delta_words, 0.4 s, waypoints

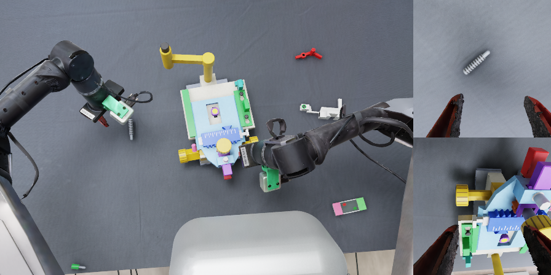R 114 854 203, -20 94 27, -96 -13 -26, 55. L -245 890 302, 12 98 -18, -59 -7 -81, 55. Camera 1035, 0 97 26, 100 0 0

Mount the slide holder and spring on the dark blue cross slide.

R right 83 down 52 away 68 tipnear 18 cw 40 tipleft 4 open 1 L right 0 tipaway 0 open 1
